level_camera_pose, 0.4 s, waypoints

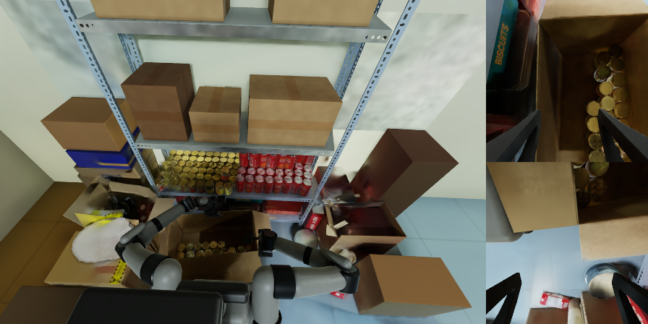R 132 1048 403, 1 100 1, 4 -1 100, 89. L -113 1021 596, 59 81 8, 7 5 -100, 56. Camera 1038, 1 72 70, 100 -2 0
R533762351501600501504499600089 L472755399559581508507505400056

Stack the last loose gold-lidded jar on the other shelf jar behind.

L469795386550585487471502404056
